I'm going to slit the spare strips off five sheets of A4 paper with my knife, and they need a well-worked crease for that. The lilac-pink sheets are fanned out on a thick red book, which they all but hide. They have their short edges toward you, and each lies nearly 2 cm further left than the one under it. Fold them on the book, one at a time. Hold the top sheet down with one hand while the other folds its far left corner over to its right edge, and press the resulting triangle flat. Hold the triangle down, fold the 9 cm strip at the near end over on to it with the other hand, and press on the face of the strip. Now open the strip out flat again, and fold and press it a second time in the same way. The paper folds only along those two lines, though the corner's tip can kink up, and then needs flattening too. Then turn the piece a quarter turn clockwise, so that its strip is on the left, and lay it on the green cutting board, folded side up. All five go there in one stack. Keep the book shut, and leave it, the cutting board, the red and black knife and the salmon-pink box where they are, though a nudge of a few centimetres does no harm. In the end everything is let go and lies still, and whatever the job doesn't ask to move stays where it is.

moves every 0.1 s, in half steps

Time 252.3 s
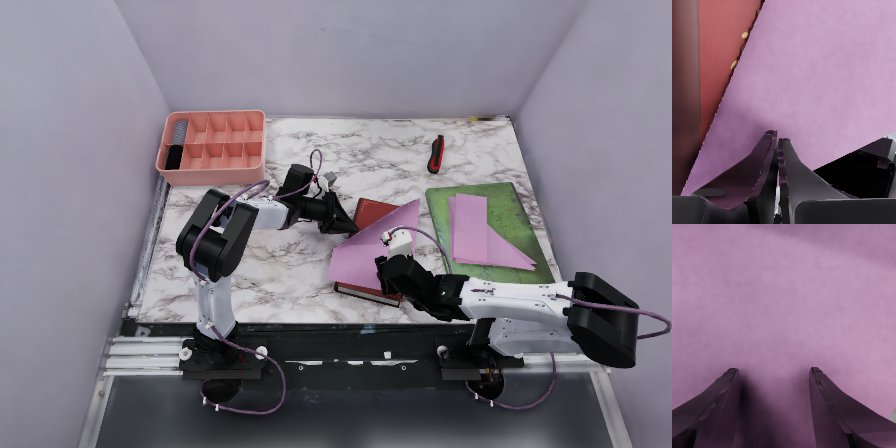C560 R531719347468558575592499540039 L514712371591540508539408506000

R528540481486498480500 L545508477502488502500
R528540481486498480500 L550500500504482515500
R527542479486498480500 L554498518503476529500
R527542479486498480500 L559498533499470540500
R526542481486498480500 L559492545501468546500
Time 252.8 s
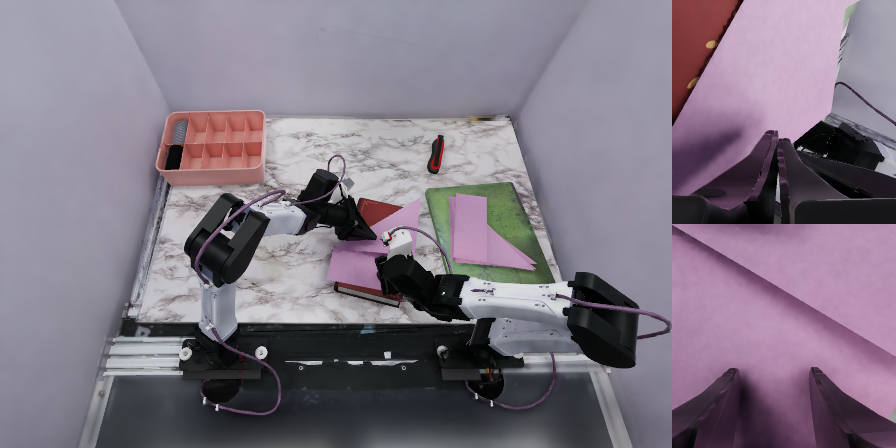C560 R531719347468558575592499540039 L527712368586550511550413508000

R528542481486498480500 L553504542496466552500
R528540481486498480500 L544524537491464557500
R526540481486498480500 L519560526486470551500
R527542479486498480500 L494588517483474542500
R527542479486498480500 L475594511482480532500
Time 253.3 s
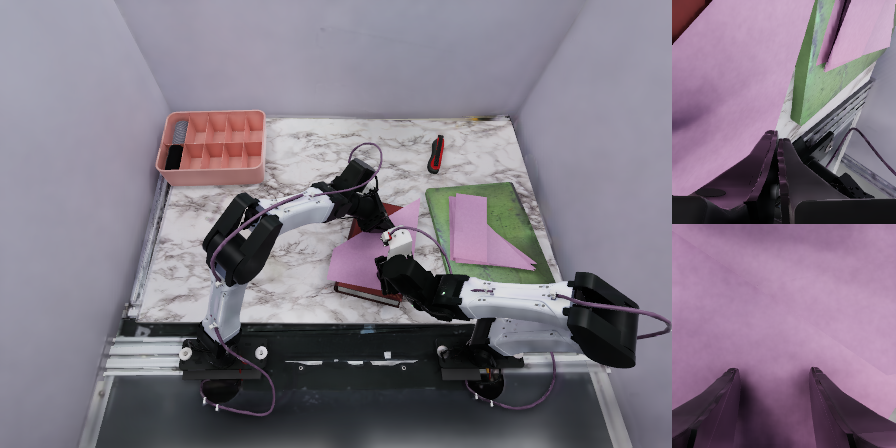C560 R531719347468558575592499540039 L537713371571568516567427513000

R526540481486498480500 L476580513485482524500
R528540481486498480500 L475566511489484521500
R528540481486498480500 L473556509493486521500
R526540481486498482500 L469552506493486521500
R527542479486498480500 L471550507494488519500
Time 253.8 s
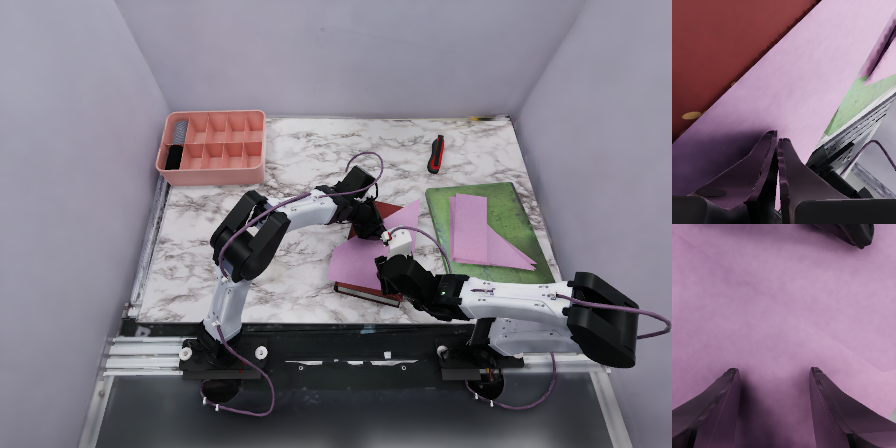C560 R531719347468558575592499540039 L535721370566574514571433519000

R527542479486498480500 L466558502493488523500
R527542479486498480500 L462566500491488525500
R528542481486498480500 L458572497491488527500
R528542481486498480500 L456576497489486529500
R528542481486498480500 L452580494488486531500
R526542481486498480500 L451586492488486533500
R527542479486498480500 L447590492486486535500
R527542479486498480500 L447592492486486535500
R526540481486498482500 L447592492488486535500
R528540481486498480500 L447590492488486535500
R528540481486498480500 L447590492488486535500
R527542479486498480500 L447590492488486535500
R527542479486498480500 L447590492488486535500
R527542479486498480500 L447592492488486535500
R528542481486498480500 L447590492488486535500
R528542481486498480500 L447590492488486535500
R513518491493500491500 L461568493491490525500
R500496500500500500500 L474544495494494517500
R500466500 L486522498497496510500
R500436500 L498500498500500502500
R508420521498486500500 L498488500
R511410546500474502500 L498474500
R514428552502470502500 L496468502
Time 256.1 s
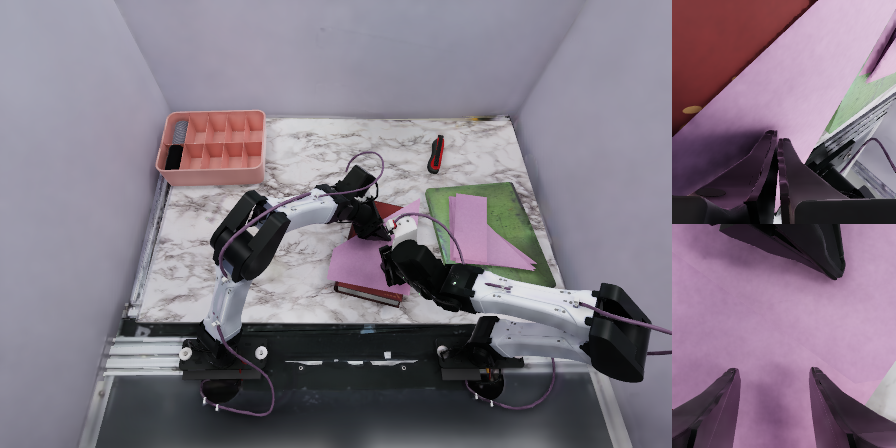C560 R534710351466559573591499542039 L535720369565575512572434520000

R514444556502458498500 L497454506
R502448555504444498500 L497440508
R491452541506450503500 L499442508
R489456543509452505500 L470450497507500491500
R481468538511450505500 L441460485510502485500
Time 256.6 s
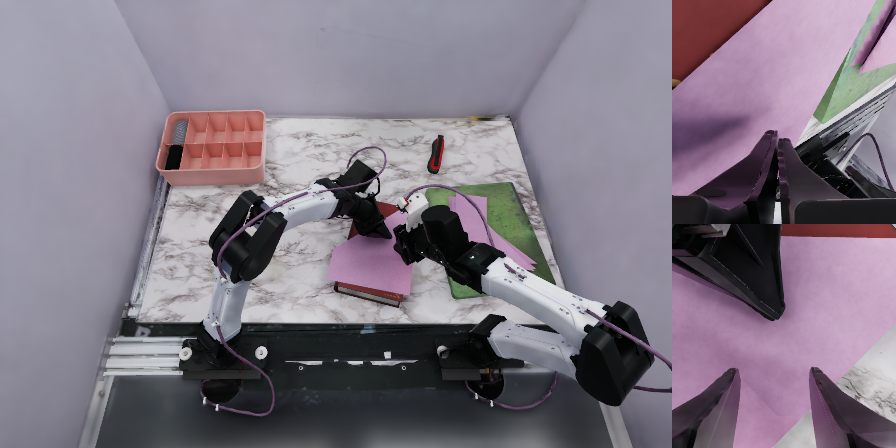C560 R540706360456561566582498557039 L535716369565576510573435520000

R486470547511450505500 L422470477510504481500
R493466562517452508500 L413474484513504477500
R486458565523450511500 L419474487515506472500
R482458564525450513500 L425476485515508472500
R484460565525448513494 L426476481517508472500
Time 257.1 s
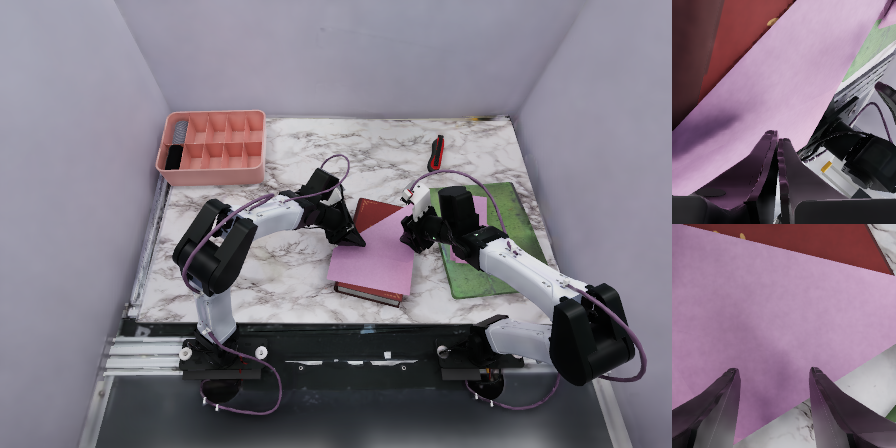C560 R544709369442563552566498575038 L516715362573568508566427519000

R486460567527448513494 L426474479518510470500
R488460567527450511495 L428476477517510472500
R490460565527450511500 L427482473517510472500
R492464566527448511500 L425490469517512472500
R495468560523450511500 L428496465517512474500
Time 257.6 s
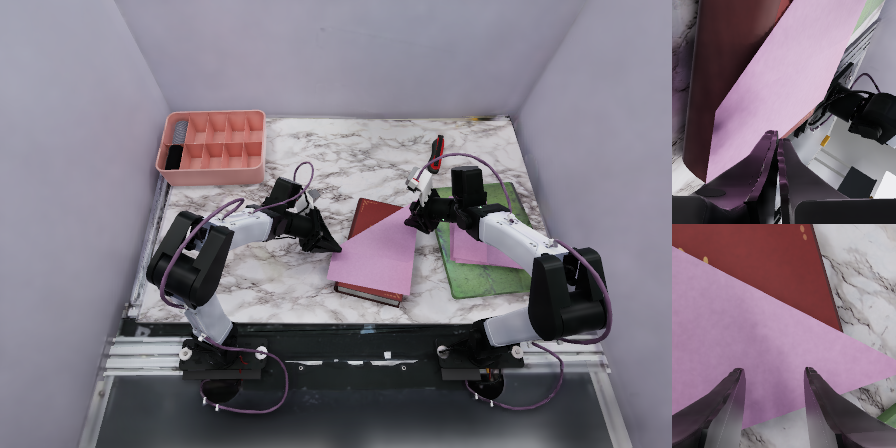C560 R546709382430557542547492588033 L501715357582556508555418515000

R492488537511462507500 L430504460515512474500
R486504513501472506500 L435510454517512472500
R484514498495482507500 L439516451517514474500
R484518498491488507500 L464528466514510480500
R485520504489492507500 L486538482516508486500
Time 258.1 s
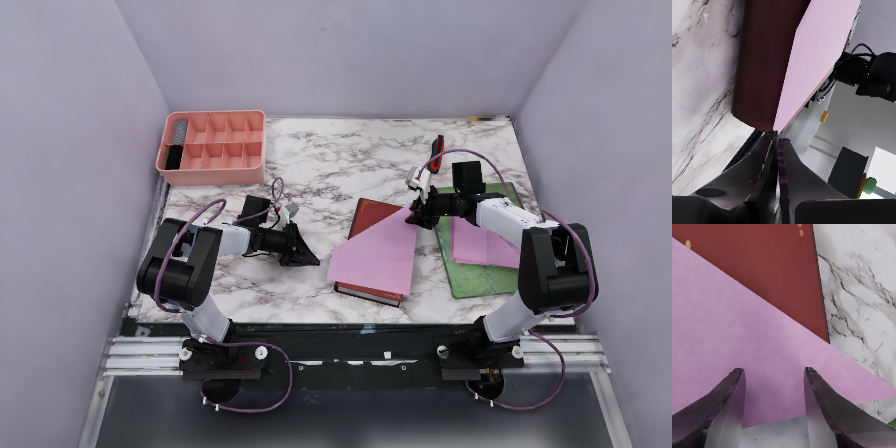C560 R547715384426558533537495593033 L489719350589545507544411510000

R487518507491494507500 L505550491513506491500
R489512509493494507500 L509562491507504495500
R489496511497494508500 L507544493506502497500
R489498511497496506500 L507522495506502497500
R491504509496496504500 L504506496504500496500
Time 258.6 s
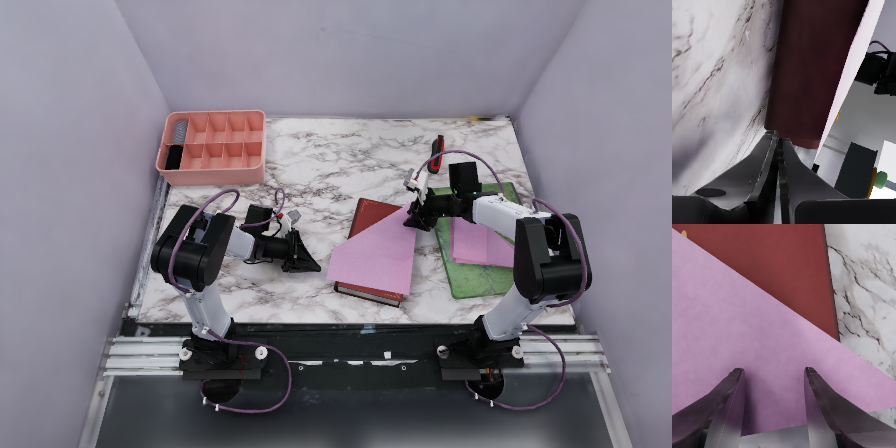C560 R546718385425559529536499593033 L490727350590542507542409505000

R496512502492498501500 L502502496
R498520496490498499500 L501504492
R503526490488500497500 L501506490
R504530486486500496500 L499506488
R506534483485502494500 L499506490
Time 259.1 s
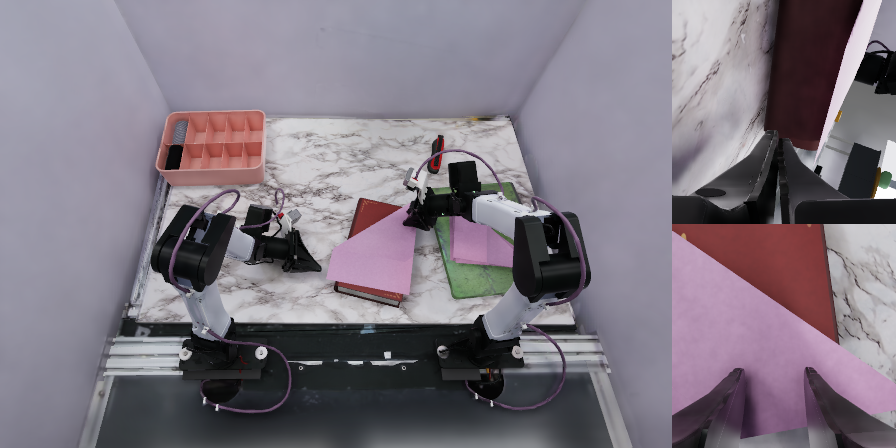C560 R546718385424559529536500593033 L490727350591541507541409504000

R508538481483502494500 L501504494
R511544477481502492500
R511546475479502491500
R511546475479502491500
R511546475479502491500
R511546475479502491500
R511546475479502491500
R511546475479502491500
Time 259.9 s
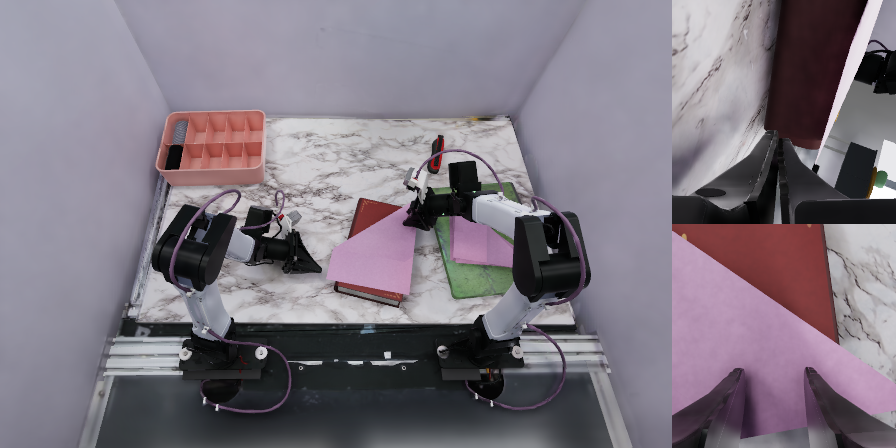C560 R546718385424558528535501594033 L490727349591541507541409505000

R511546475479502489500
R511546475479502489500
R511546475479502489500
R511546475481502490500 L525504495
R511546475481504490500 L549506492500496500500
R511546475481504490500 L547504493
R511546475481502490500 L529500507504492502500
R511546475481502492500 L509490527508488503500
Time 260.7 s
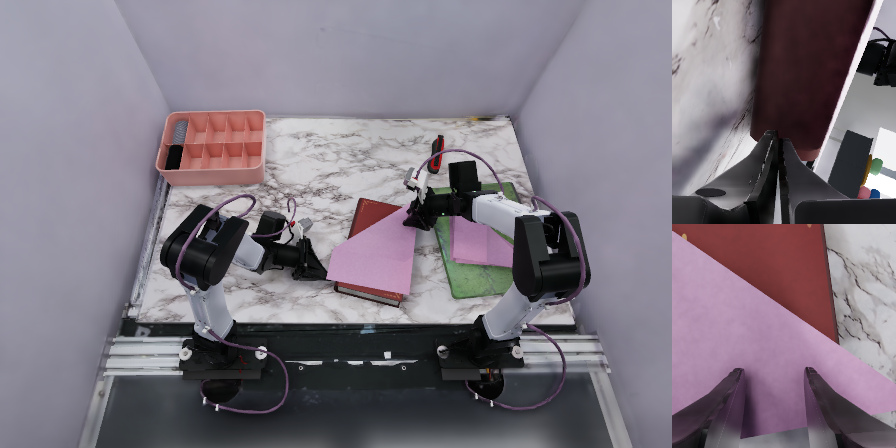C560 R546718385424558528535501594033 L497728344591541502540409507000

R511546475481502492500 L499488530508488503500
R511546475481502490500 L497478524508492503500
R511546475481502490500 L497466524508492503500
R511546475481504490500 L497454524508492503500
R511546475481504490500 L497446524508492503500
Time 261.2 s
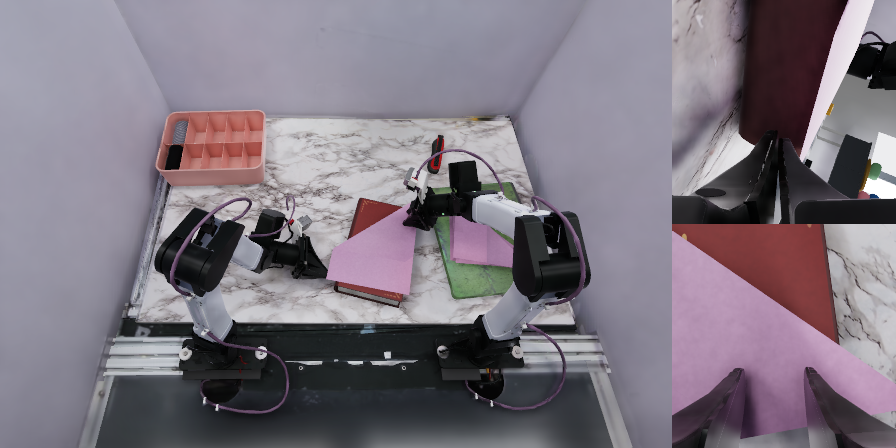C560 R546718385424558528535501594033 L497725345591541504541409507000

R511546475481502490500 L504438533508492503500
R511546475481502492500 L509432541506494503500
R511546475481502492500 L518430554505492505500
R511546475481502490500 L521432561505492505500
R511546475481504490500 L524442567503490506500
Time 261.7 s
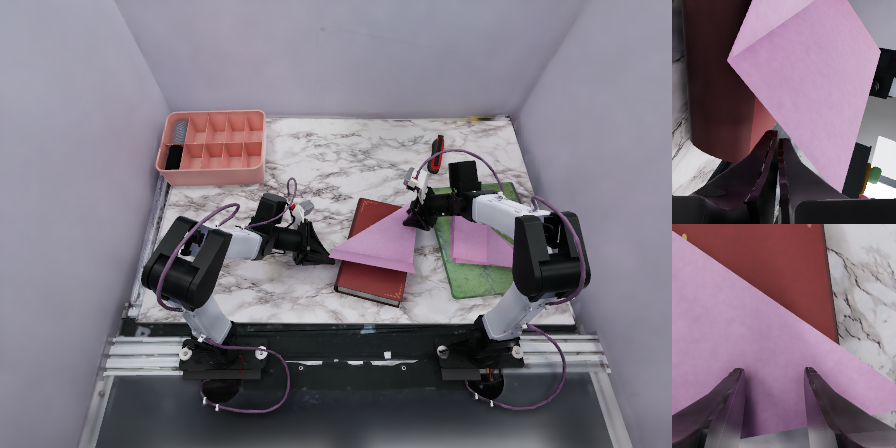C560 R546718385424558528535501594033 L499714351591540506540409506000

R511546475481504490500 L526450571501490508500
R511546475481504490500 L527466576501490508500
R511546475479502491500 L527484578501490510500
R511546475479502491500 L530512572497490510500
R511546475481502492500 L537524567497490510500
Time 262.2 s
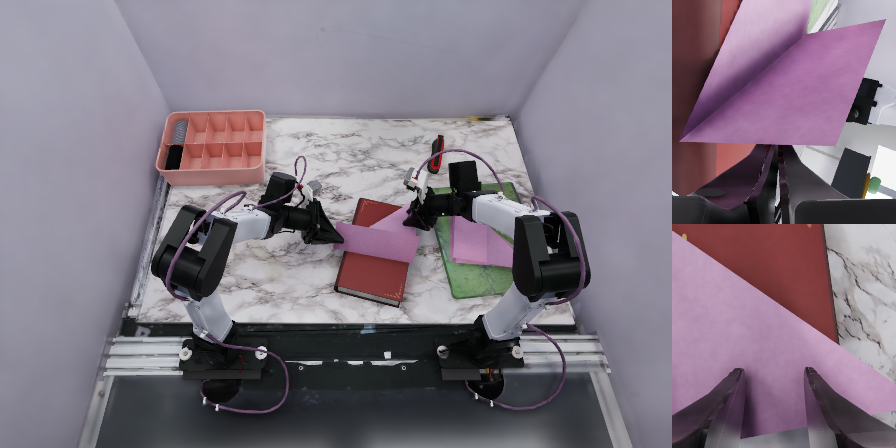C560 R546718385424558528535501594033 L504710362590542508541409506000

R511546475481502490500 L558518551500490520500
R511546475481504490500 L578506541504490531500
R511546475479504489500 L565492532509490527500
R511546475479504489500 L565494530506488531500
R511546475481502492500 L559510529502484538500
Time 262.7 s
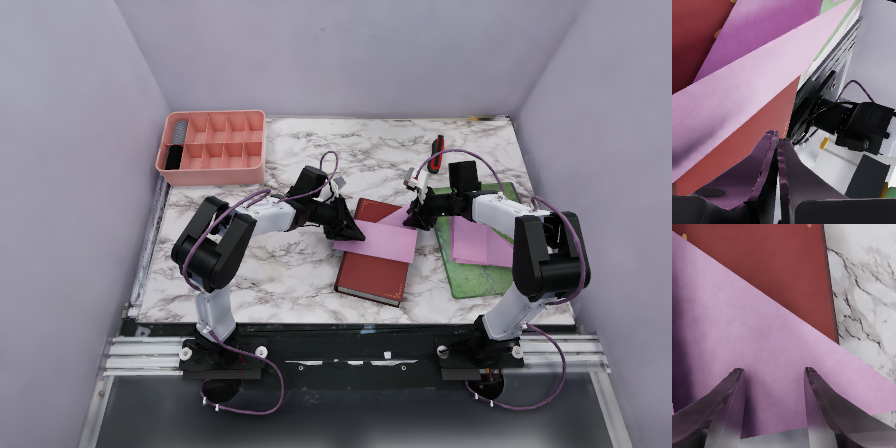C560 R546718385424558528535501594033 L518712365584553507553415506000

R511546475481502492500 L543514531500482534500
R511546475479502491500 L555512527502484536500
R511546475479504489500 L558512523501484540500
R511546475481504490500 L545508529502484534500
R511546475481504490500 L523522525501486526500
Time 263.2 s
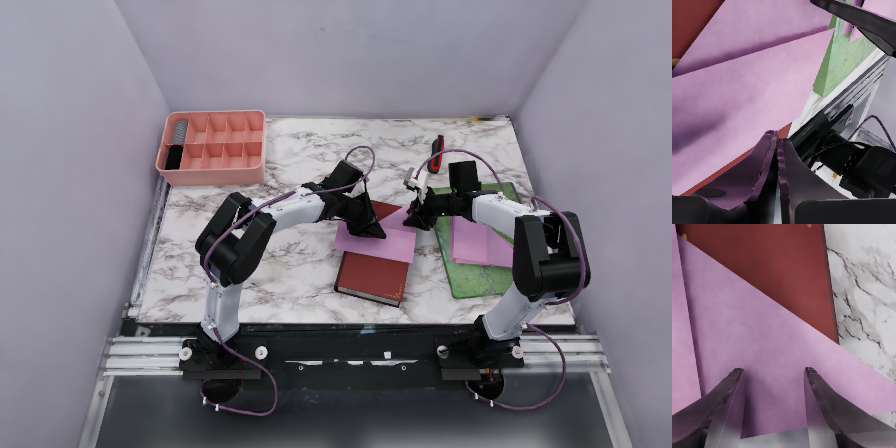C560 R546718385424558528535501594033 L531713367574566509566425507000

R511546475481502492500 L494542517495488522500
R511546475479502491500 L485548522494488519500
R511546475479502491500 L489546525496490516500
R511546475481504490500 L483538522498490516500
R511546475481504490500 L480534520500490518500
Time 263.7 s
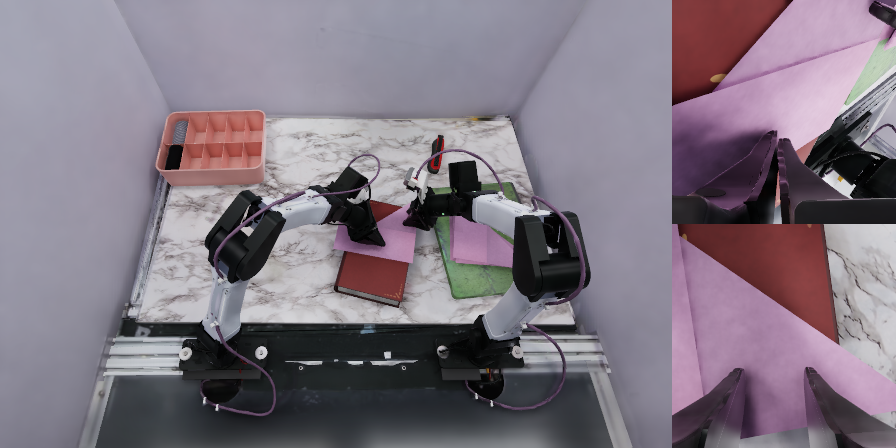C560 R546718385424558528535501594033 L531720365569573505572431512000

R511546475481504490500 L474544515499490522500
R511546475479504489500 L474544515499490522500
R511546475479502491500 L468552512499490524500
R509546475479502491500 L464558512497490528500
R511546475481502492500 L463562510497490530500
R511546475481504490500 L459568507496490532500
R511546475479504489500 L457572507496490532500
R511546475479504489500 L453578505494490534500
R511546475481504490500 L451582502494490536500
R511546475481502492500 L451582502494490536500
R511546475479502491500 L451582504494490536500
R511546475479502491500 L451582504494490536500
R511546475481504490500 L451582504494490536500
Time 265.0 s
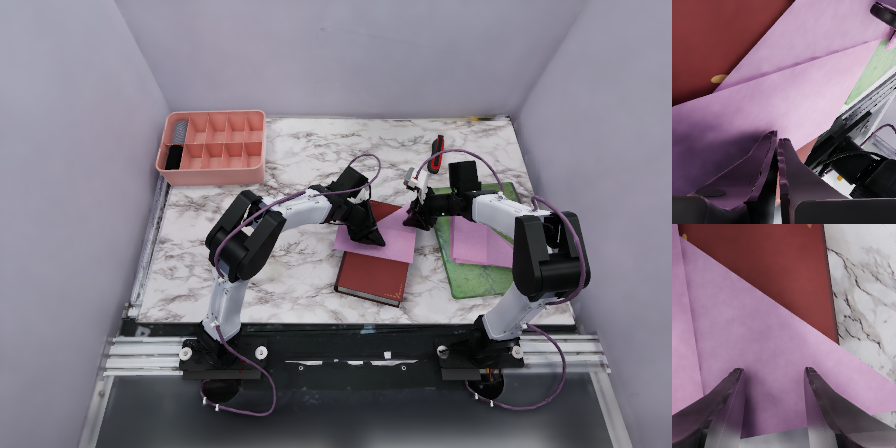C560 R546718385424558528535501594033 L531720365568573504572432513000

R511546475481504490500 L451582504494490536500
R511546475481504490500 L451582504496490536500
R511546475479504489500 L451582504496490536500
R511546475479502491500 L451582504496490536500
R511546475479502491500 L451582504496490536500
R511546475481502492500 L464560502497492526500
R511546475481504490500 L476540501498496518500
R511546475479504489500 L488518501499498510500
R511546475479504489500 L500498500500500502500
R511546475479504489500 L498480500
R511546475481502492500 L496462504
R511546475479502491500 L468462512503498492500
R511546475479504491500 L441462523506498481500
R511546475479504489500 L426462530509498473500
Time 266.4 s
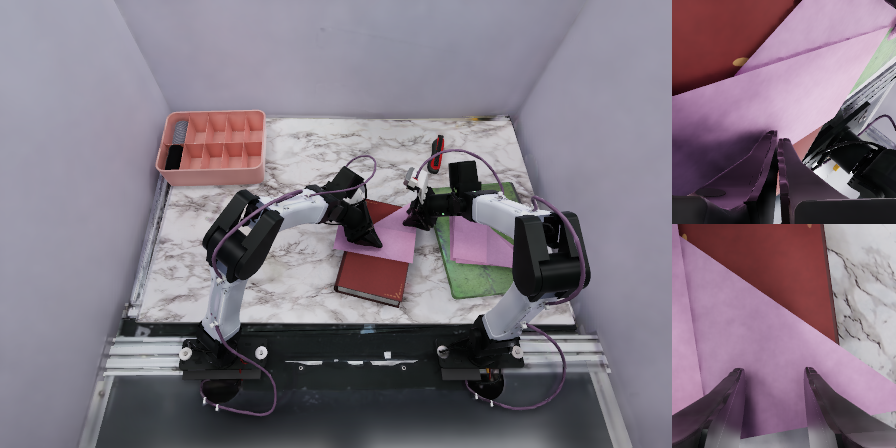C560 R546718385424558528535501594033 L527720364570571501570430516000

R511546475481504490500 L413460542516498468500
R511546475479504489500 L416456547523500462500
R511546475479504489500 L429456540525502463500
R511546475479502491500 L427454540527504461500
R509546475479502491500 L427452542529504459500
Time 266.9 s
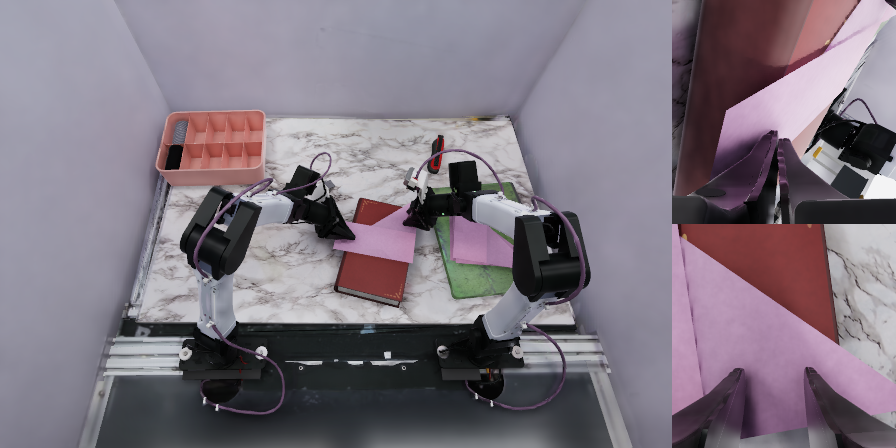C560 R546718385424558528535501594033 L510720370582557505555419519000

R511546475479502491500 L429452538529506461500
R511546475479504489500 L428464534528506467500
R511546475481504490500 L430476530525508473500
R511546475481504490500 L433492522523508478500
R511546475479504489500 L456520513518506486500
